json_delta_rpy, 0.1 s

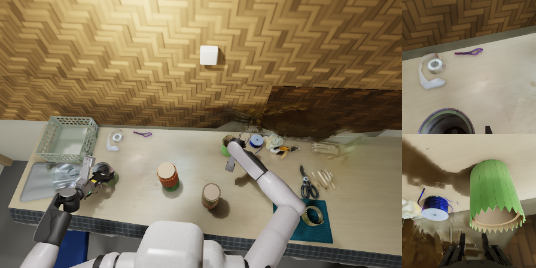R 610 -255 159, 54 -19 -82, 35 94 1, 25. L 406 432 163, 68 -18 -71, -26 -97 0, 47. Camera 52 -47 1259, 48 0 -88, 3 -100 2

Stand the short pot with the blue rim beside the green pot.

{"right": {"grip": 0.37}, "left": {"position": {"x": 0.6, "y": -0.1, "z": -3.5}, "grip": 0.65}}
